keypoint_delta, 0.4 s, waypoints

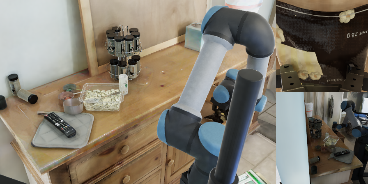R 445 1018 1225, -5 100 5, -64 -7 76, 53. Camera 1083, 0 57 82, 100 0 0

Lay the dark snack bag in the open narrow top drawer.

R500499500516501483487498519
